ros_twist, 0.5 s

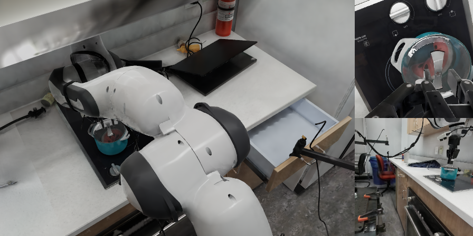R 686 -6 314, -3 0 -100, 32 95 -1, 30. Camera 5 185 1077, 55 -39 -74, -57 -82 0

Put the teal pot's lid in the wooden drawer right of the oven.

twist: {linear: {x: 0.000, y: 0.002, z: -0.018}, angular: {x: 0.00, y: 0.00, z: 0.00}}
gripper: {position: 0.030}
